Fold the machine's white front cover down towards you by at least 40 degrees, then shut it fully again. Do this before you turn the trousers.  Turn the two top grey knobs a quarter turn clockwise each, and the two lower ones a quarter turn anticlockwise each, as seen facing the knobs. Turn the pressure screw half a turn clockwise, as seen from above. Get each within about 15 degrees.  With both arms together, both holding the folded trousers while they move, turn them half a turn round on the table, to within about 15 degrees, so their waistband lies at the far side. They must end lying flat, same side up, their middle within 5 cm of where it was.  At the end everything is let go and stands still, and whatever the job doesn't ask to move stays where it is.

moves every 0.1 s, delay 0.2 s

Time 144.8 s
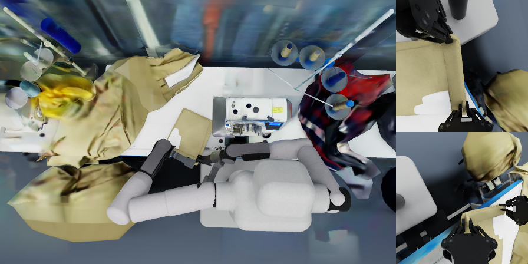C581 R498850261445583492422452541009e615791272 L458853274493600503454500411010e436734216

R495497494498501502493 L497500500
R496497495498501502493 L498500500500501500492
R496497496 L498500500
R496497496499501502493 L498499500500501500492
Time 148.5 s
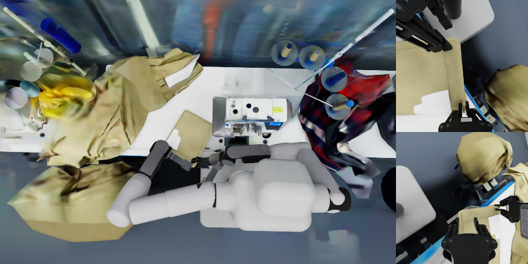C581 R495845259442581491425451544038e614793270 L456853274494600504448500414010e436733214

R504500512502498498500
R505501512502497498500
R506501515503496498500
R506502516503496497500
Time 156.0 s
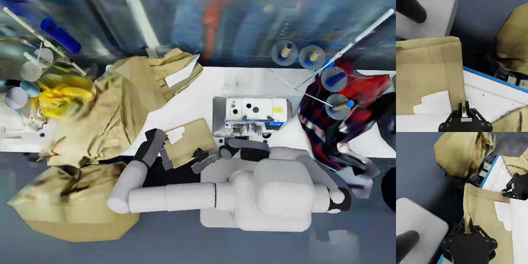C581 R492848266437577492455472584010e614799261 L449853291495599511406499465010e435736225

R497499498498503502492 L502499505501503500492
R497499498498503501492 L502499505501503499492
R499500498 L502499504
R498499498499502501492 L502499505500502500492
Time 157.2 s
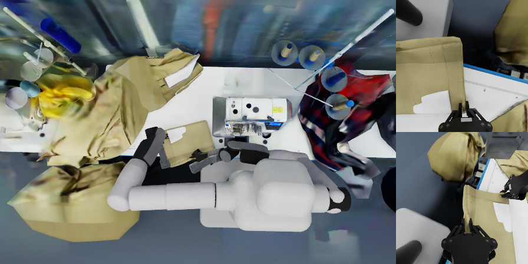C581 R490847265433574494464474589010e614800258 L449853294496599512404500474010e435736227

L502499502
hold
hold
hold
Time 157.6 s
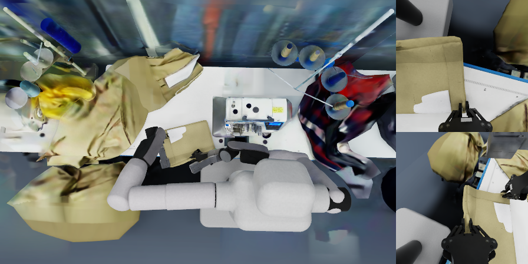C581 R490847265433574494464474590010e614800258 L450852294497599513404500474010e435736227

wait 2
R500500500500500500530
R500500500500500500530
R500500500500500500524
R500500500500500500507 L496501500
L496501500
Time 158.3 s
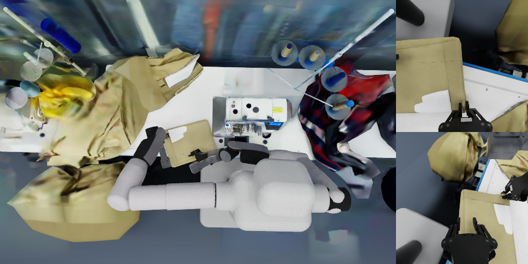C581 R490847265433574495464474590038e614800258 L451852294498599513403501474010e435736227

L497500499
L497500499
R500494500 L497500499
R500488500 L498500500
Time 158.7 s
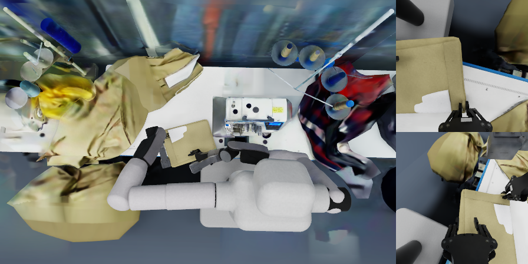C581 R490847265433574495464474590039e614800258 L451852294497599513403501474010e435736227

R500490500 L498500499
R503493502503495499500 L499500499
R507494503505490498500
R510498507508486497500
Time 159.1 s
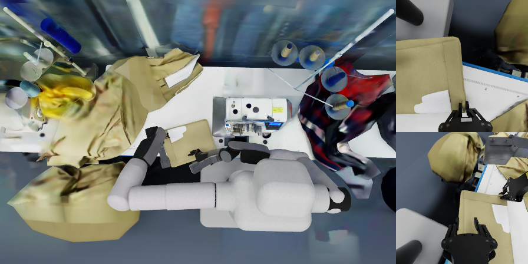C581 R490843264434575493461473588039e614799261 L450852294497599513404500474010e435736227

R512503508509484496500
R513506509510484496500
R514505510510484496500
R514506509509484496500e502479524
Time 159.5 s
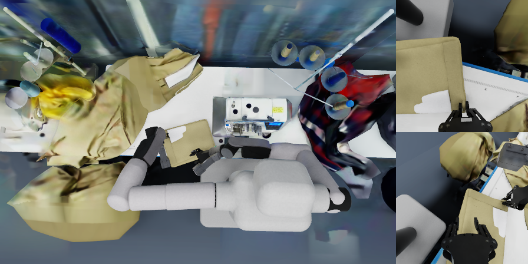C581 R494843266438578488442466574039e615793269 L450852294497599513404500474010e435736227

R514505510509484496500
R515506510510483496500
R514505510510484496500
R514505509510484496500
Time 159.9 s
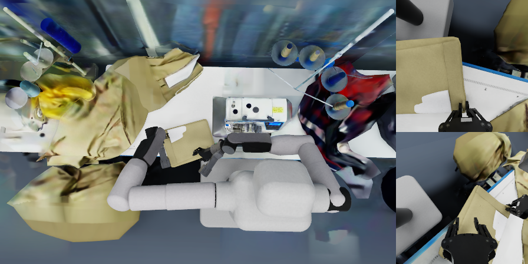C581 R499844268445582484425461553039e615786277 L450852294497599513404500474010e435736227

R513504509509484496500
R513504508509484496500
R512504509509484496500
R513504508509483496500
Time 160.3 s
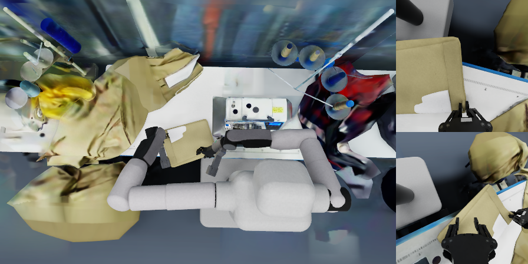C581 R504846270454587482413460529039e615780283 L450852294497599513404500474010e435736227

R513503509510483496500
R514503508509484496500
R514503508509484497500
R509502506506490498500
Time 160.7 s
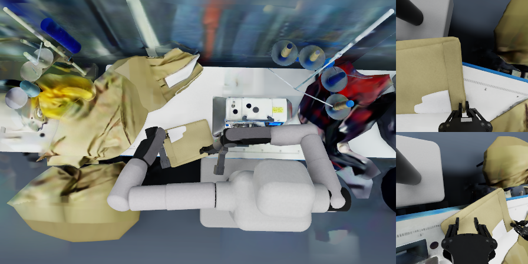C581 R509847273462591483407462503039e614774286 L450852294497599513404500474010e435736227

R509501505505492498500
R511501504505490498500
R512502505506489498500
R512502506505491498500
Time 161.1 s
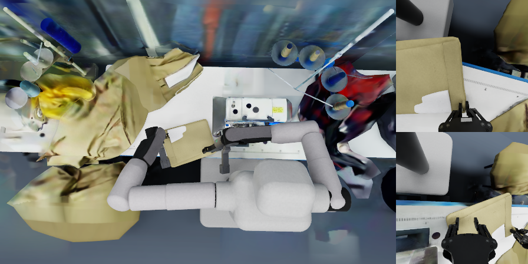C581 R513848274467593485408465485039e614770288 L450852294497599513404500474010e435736227

R511501505504493498500
R511500505503494498500
R510500505503494498500
R509501505503495499500
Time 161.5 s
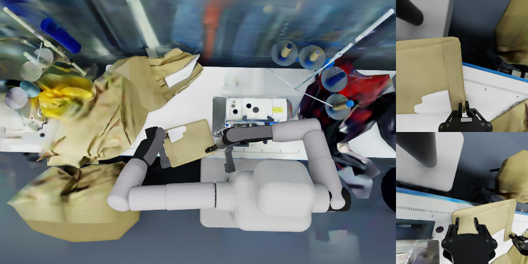C581 R517848276471595487409468473039e614767290 L450852294497599513404500474010e435736227

R508501504503496499500
R506503502502497499500
R504504502
R504505502501499500500
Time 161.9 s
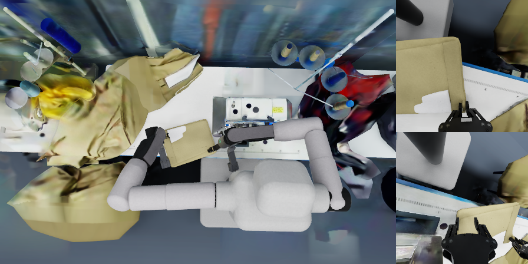C581 R520848277473595488411470466039e615766291 L450852294497599513404500474010e435736227

R503505502501499500500
R503505501
R502505501500499500500
R503505501501499499500
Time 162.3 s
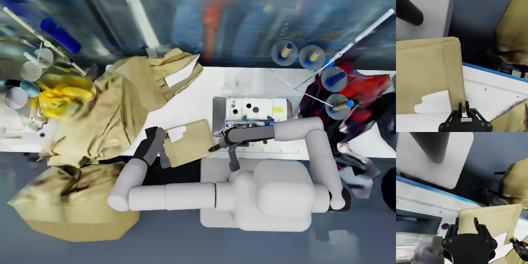C581 R521850277473596489411470465039e616766291 L450852294497599513404500474010e435736227

R503504501
R502503501
R501503501
R501504500
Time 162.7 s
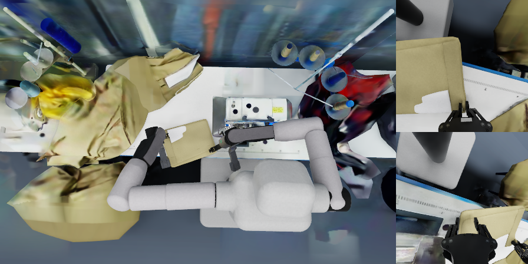C581 R521851277473596489411471463039e616766291 L450852294497599513404500474010e435736227

R500504500
R500504500
R500503500
R500503500
